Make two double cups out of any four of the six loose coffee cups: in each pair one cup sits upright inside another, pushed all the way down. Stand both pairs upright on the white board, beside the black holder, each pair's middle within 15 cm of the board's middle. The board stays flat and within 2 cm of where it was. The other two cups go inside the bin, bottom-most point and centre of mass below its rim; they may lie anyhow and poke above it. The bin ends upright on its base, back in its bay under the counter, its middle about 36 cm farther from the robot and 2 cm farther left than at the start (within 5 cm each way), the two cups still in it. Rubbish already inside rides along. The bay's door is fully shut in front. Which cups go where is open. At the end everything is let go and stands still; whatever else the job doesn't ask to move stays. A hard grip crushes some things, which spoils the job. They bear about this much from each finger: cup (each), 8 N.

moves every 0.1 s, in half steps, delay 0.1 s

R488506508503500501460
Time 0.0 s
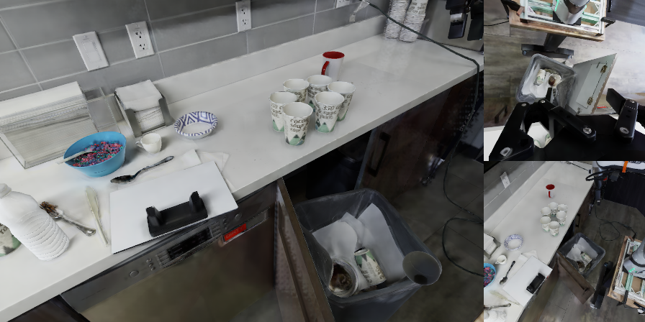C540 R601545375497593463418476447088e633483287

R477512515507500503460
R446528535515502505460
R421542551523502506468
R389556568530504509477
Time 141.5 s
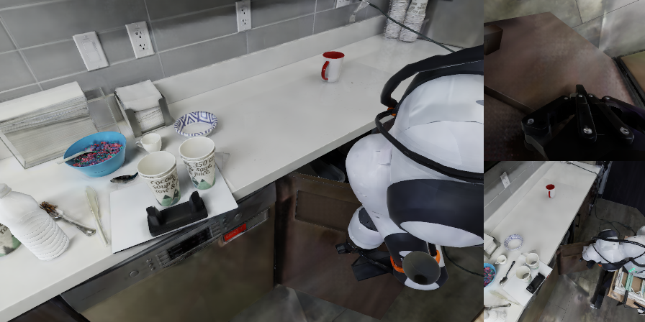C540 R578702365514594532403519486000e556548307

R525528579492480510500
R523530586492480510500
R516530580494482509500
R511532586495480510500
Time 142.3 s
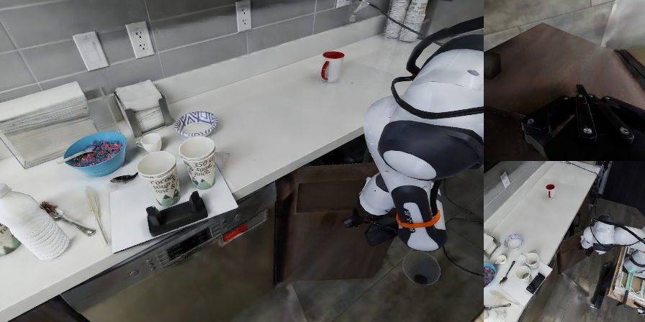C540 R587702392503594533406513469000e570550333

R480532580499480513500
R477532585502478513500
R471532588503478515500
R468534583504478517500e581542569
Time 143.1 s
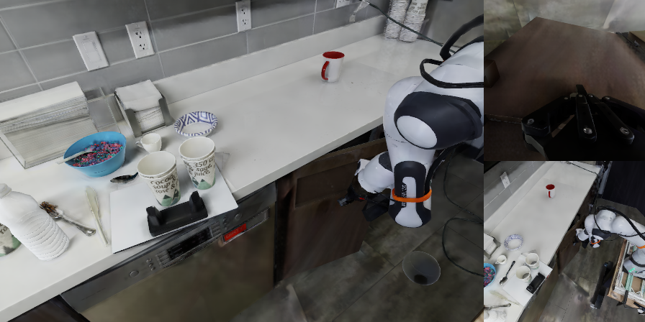C540 R584702415489592537411508455000e587554347

R463530557502486513500
R464530547500488512500
R465530542501490509500e565532534
R469532540500492507500e564530532
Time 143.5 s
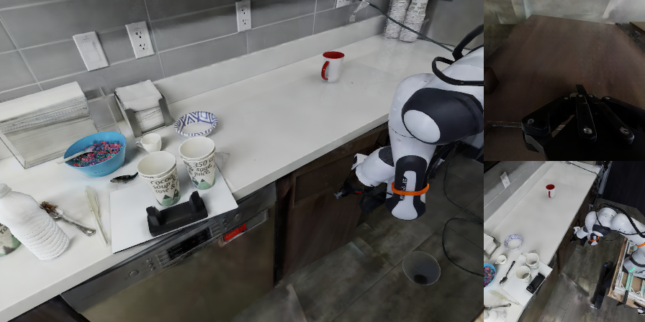C540 R581702423483590539413505451000e593556352

R470530539500494507500
R480526532499496506500
R482524531499496506500
R481524529498496504500
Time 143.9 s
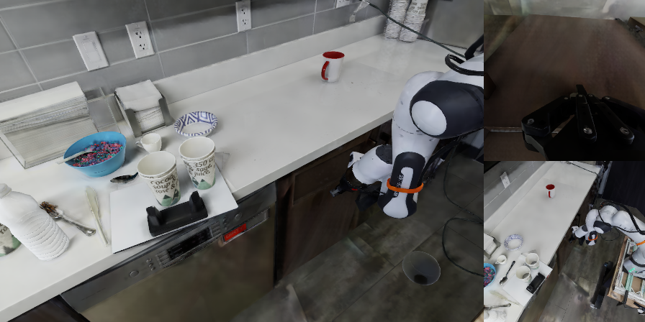C540 R578702427480590539414503448000e599557355

R480526525498496504500
R484524523
R482522524499496506500
R479522530501496504500
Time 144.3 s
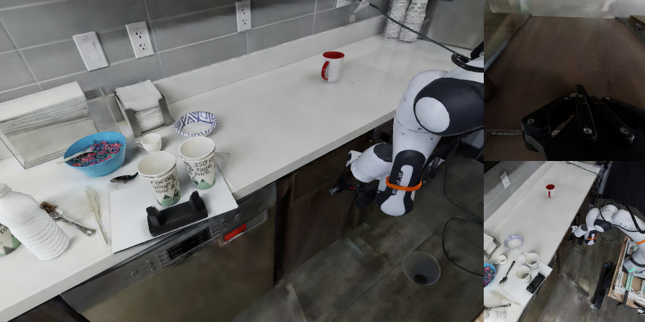C540 R577703429479590538415502448000e602558356

R477520534502494506500
R476518537502496506500e541532516
R475516535502496506500
R475514535503498505500
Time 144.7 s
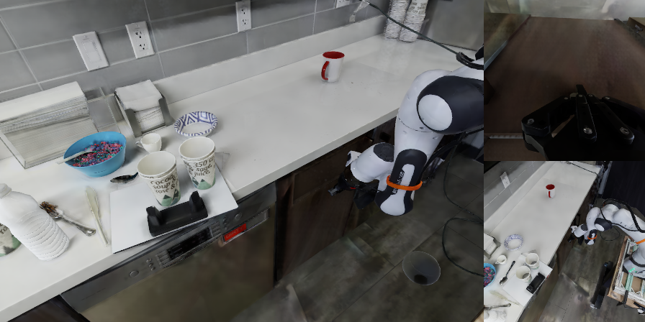C540 R577704429479590537416502447000e604558357

R475510535503498505500
R475510535503498505500
R475510535503498505500
R475508535504498507500
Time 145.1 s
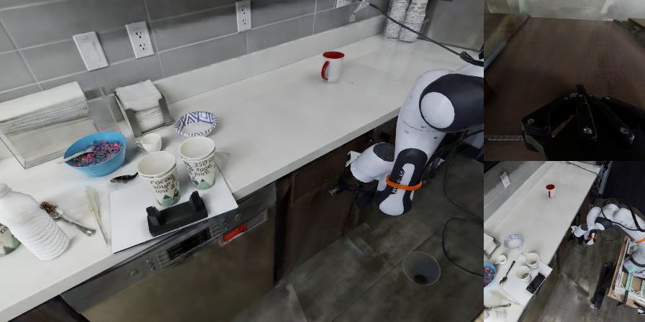C540 R577704429478590537416502446000e605558357

R475508535504498507500
R475508535504498507500
R475508535504498507500
R481504526504498507500
R488500515504498507500
R505492490504498507500
R521482462504498507500
R543468427497500499540
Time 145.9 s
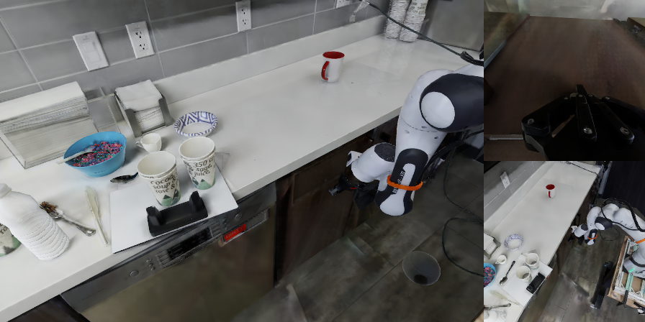C540 R578704429477590538416501446000e605558357

R559458392488502493540
R559446385481502489540e512388485
R556436389474504486540e535372484
R544442409477504486540
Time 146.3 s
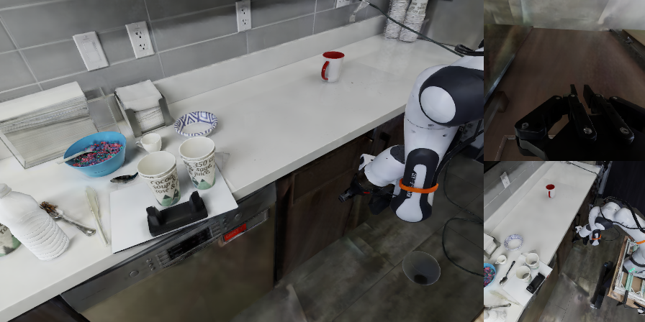C540 R586700417479592535416502446023e603551355

R531452427479504490540
R515468450484500494540e542436494
R505484463489498498540e538462499
R500496478491498501535
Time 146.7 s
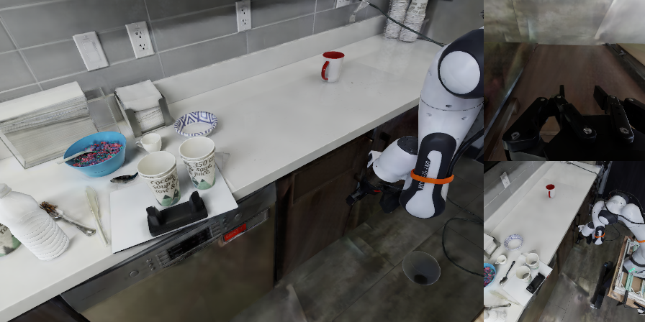C540 R591693409485595528415502448057e605539353

R501502487493500500526
R499504491494500502518
R497504495496500501509
R496502498
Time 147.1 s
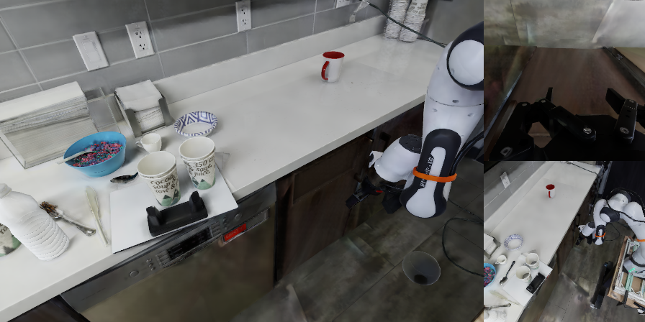C540 R591692406485595526415501447087e608537353

hold
hold
hold
hold
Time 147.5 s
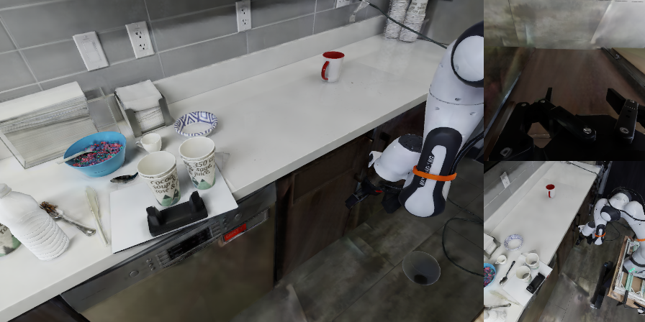C540 R591692406485596525415500447088e609536354

hold
hold
hold
hold
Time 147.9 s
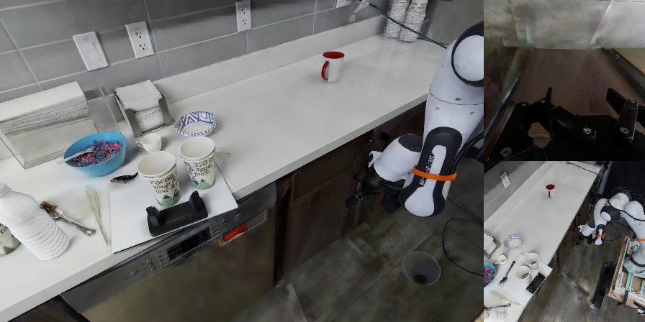C540 R591692406485596525415500447088e609536354

hold
hold
hold
hold
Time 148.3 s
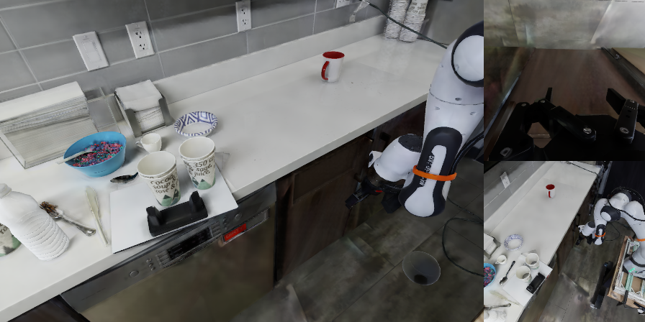C540 R591692406485596525415500447088e609536354

hold
hold
hold
hold
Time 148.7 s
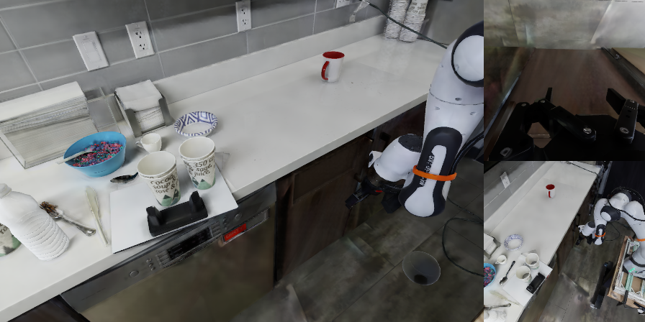C540 R591692406485596525415500447088e609536354

done
